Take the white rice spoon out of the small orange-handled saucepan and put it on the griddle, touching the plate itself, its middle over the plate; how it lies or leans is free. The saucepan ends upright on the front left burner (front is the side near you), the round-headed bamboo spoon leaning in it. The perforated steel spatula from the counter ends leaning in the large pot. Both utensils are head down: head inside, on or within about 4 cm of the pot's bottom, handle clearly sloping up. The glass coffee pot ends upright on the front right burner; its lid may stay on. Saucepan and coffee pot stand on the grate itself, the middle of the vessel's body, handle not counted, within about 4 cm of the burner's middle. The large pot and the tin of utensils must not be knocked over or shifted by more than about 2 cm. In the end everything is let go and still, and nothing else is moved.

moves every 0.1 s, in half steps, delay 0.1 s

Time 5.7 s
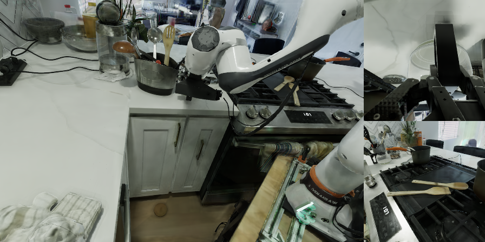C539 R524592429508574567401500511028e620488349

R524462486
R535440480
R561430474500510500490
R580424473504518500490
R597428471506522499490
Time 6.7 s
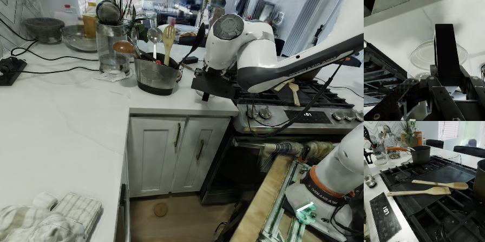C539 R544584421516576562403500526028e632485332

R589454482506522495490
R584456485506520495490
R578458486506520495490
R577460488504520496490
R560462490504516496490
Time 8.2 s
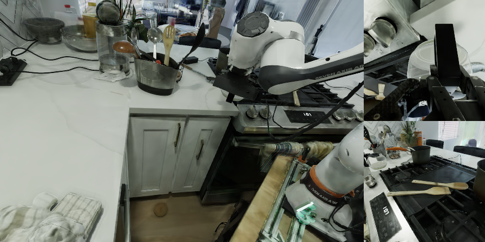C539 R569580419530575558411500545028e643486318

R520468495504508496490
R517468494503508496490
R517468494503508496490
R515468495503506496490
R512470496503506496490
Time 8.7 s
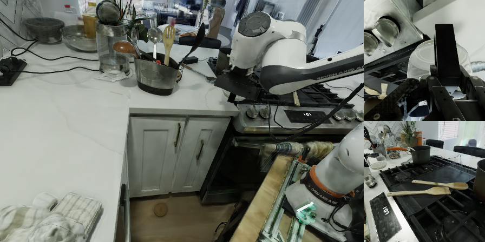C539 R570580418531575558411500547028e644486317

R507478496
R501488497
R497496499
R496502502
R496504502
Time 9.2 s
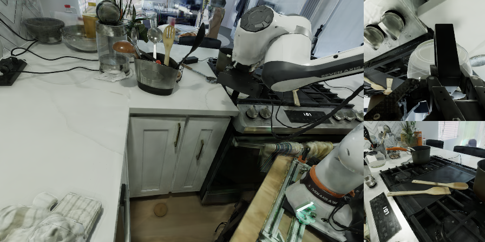C539 R572576417533574559413501549028e645486315

R497504504
R497504504
R497504504
R497504504
R499504503
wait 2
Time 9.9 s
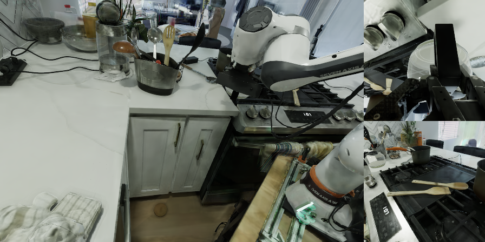C539 R571576417533574558412501548028e645486316

hold
hold
hold
R529498504502506499490
R559496506502512499490
R586494511502518499490
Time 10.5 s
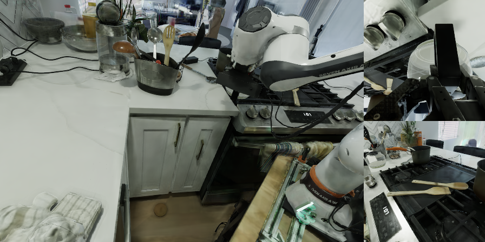C539 R573576418535574558413502549028e644486316

R603494513503520501490
R610496514504520503490
R612496513502520504490
R611498516501518502490
R608498520501518502490
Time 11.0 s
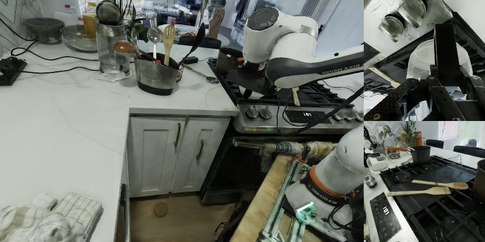C539 R591576423543574552422502562028e647487312

R606498523503516501490
R605498526503514501490
R602498529504512500490
R600498535504512500490
R596498539504510500490
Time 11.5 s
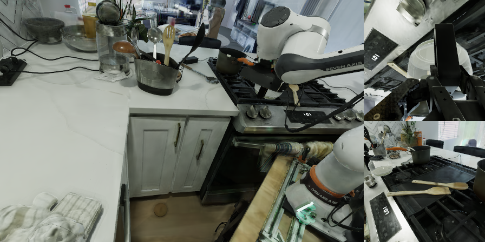C539 R607575428549574546430503571028e648488309

R593500543504508500490
R588502546505506502490
R586504546505506502490
R584504547504506503490
R582506548504506503490
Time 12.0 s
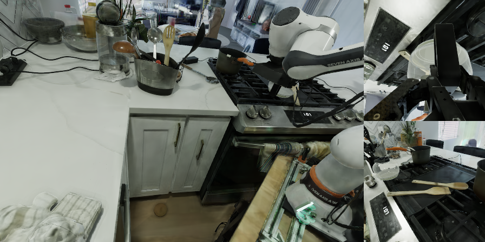C539 R625574436554573541438503578028e647488309

R581508551503506501490
R579510555503506501490
R576508558503506501490
R575506561503504501490
R576506563503504501490
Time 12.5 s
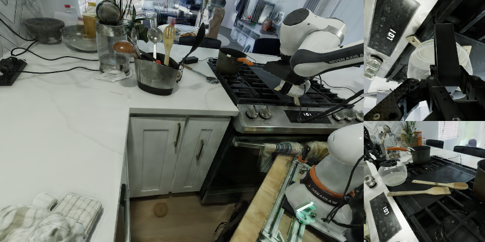C539 R644574444558573536445502584028e645487313

R577506564501506502490
R577508564501506502490
R575508565503506501490
R575508565503506501490
R575508565503506501490
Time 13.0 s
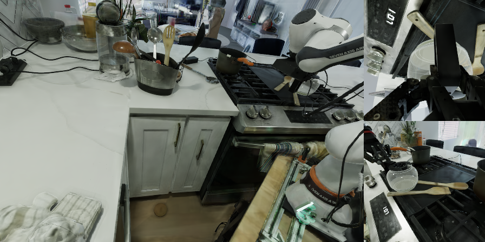C539 R658573452561573532452502588028e643485320

R575508565503506501490
R578508566503506501490
R578510566503506501490
R579510568503506501490
R579510568503506501490
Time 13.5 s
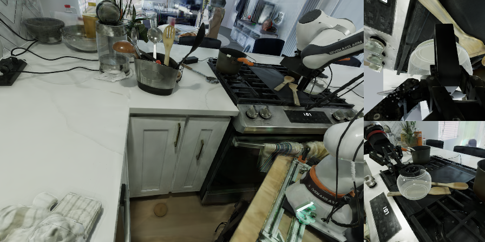C539 R674573460563573526460502592028e643484330

R579510568502506499490
R580510570502506499490
R580510570502506499490
R580510570502506499490
R581512569502506499490
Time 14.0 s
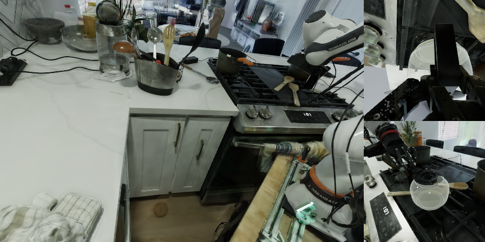C539 R690574469565573520468502595028e644484343

R581512569502506499490
R582514571503506501490
R581514571503506501490
R580516570503508501490
R574520568503508501490
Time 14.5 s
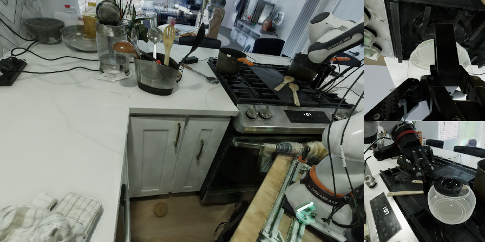C539 R706574478567572515476502597028e646486356

R565524563503506501490
R553524556503504501490
R533532544
R517536534
R505538524
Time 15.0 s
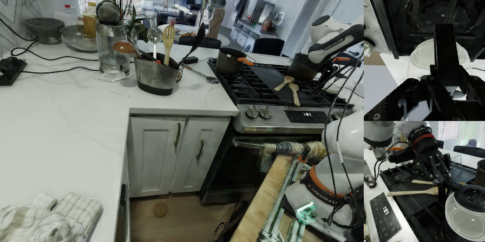C539 R718577485569572511482502598028e648490367

R501536520504496503490
R499528516505496502490
R498524514505496502490
R497524513505498502490
R497526513507498501490
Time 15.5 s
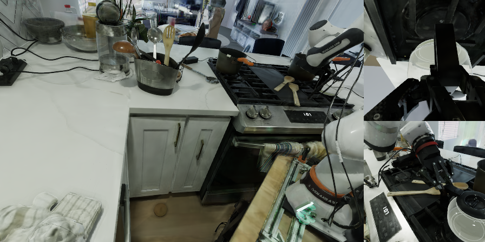C539 R718582486568573510481504598028e649492370

R497528513507498501490
R497522513507498501490
R498518510507498501490
R498512510507498501490
R498510510506498499490
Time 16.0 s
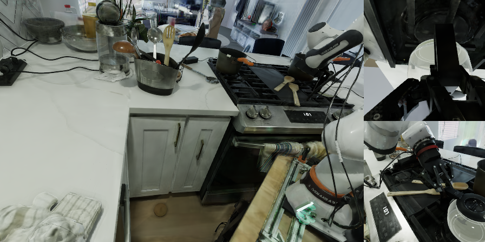C539 R719584487568573510482504598028e649492371

R498510510506498499490
R498510510506498499490
R497510508506498499490
R497510504
R495508498
R494508496
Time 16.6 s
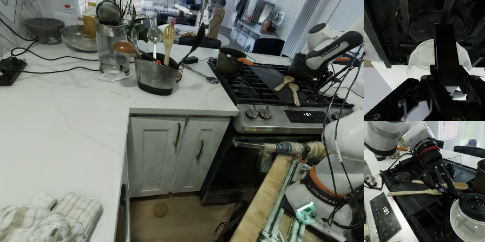C539 R719585488568572513481501598028e649493372

R493508495
R495506494
R495506494
R495506494
R495506494499500503532
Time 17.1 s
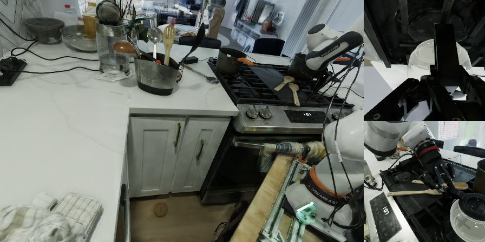C539 R719585488568572513481500598028e649493372

R495506494499500503532
R495506494499500503532
R498498496498500501524
R503490501500500500516
R502488504500500500508
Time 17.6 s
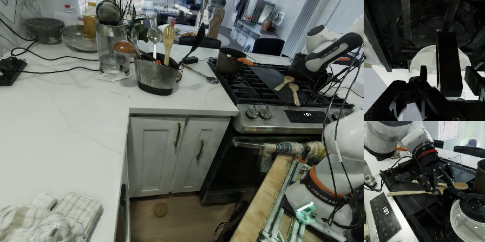C539 R718587487568573513480501598056e649492372

R504488503
R504490503
R503494501
hold
hold
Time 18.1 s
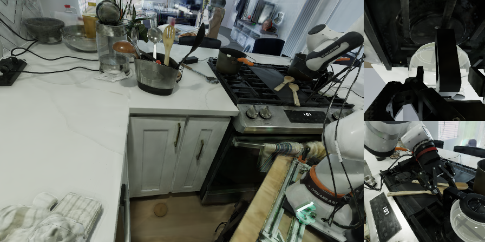C539 R718586488568572514480500598060e649492371

hold
hold
R497482499
R490466498
R475444495
R458428492496500502500
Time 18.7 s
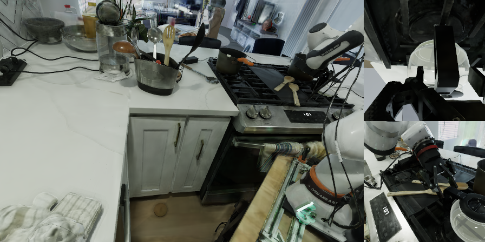C539 R718583488567573514480500598060e648492371

R433438496492496506500
R415452500488492508500
R405470503486488512500
R403484506484488513500
R403490508484486513500
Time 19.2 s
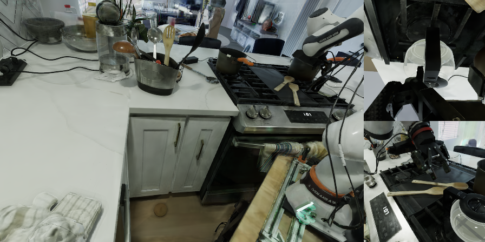C539 R705574489562577513475503597060e646490366

R404492510484486513500
R406492509484486513500
R406490509484486513500
R407490511484486513500
R407490511485486514500
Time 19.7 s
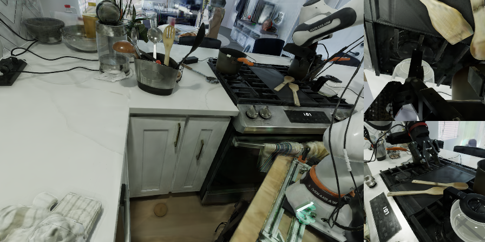C539 R686572491553584512465509593060e643489366

R408492513485486514500
R410494516487486513500
R409496519486486512495
R410498521486486512495
R408500522486486512494
